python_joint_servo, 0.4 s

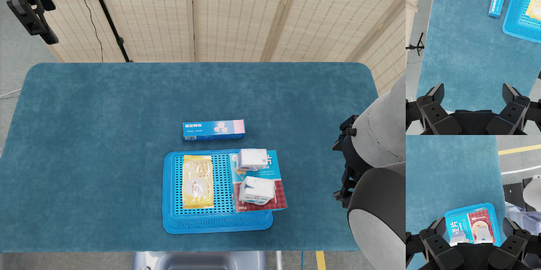R joints 27 -47 -20 -143 -21 95 71, 316 -282 384, -1 -12 -99, -98 19 -1, 85. L joints -2 8 4 -82 -1 90 31, 599 266 470, 0 0 -100, -96 -27 0, 85. Camera 209 -27 830, 38 0 -92, -1 -100 0
right.servo_j([0.465, -0.827, -0.341, -2.504, -0.361, 1.662, 1.246])
right.gripper.move(0.085)
left.servo_j([-0.034, 0.148, 0.075, -1.426, -0.010, 1.571, 0.545])
left.gripper.move(0.085)

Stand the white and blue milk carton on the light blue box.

right.servo_j([0.469, -0.835, -0.342, -2.496, -0.351, 1.640, 1.220])
